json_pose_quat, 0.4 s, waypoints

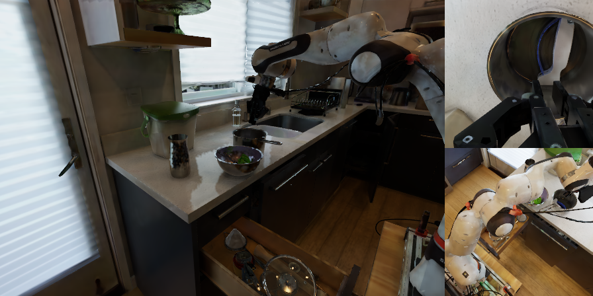R 733 -188 161, 20 15 -97, -96 25 -16, 19. Camera 158 654 417, 63 -69 -36, -74 -67 0
{"arm": {"position": [0.733, -0.188, 0.161], "rotation": [0.126, -0.614, 0.779, 0.000], "gripper": 0.019}}

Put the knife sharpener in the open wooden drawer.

{"arm": {"position": [0.746, -0.199, 0.153], "rotation": [0.131, -0.610, 0.781, -0.005]}}
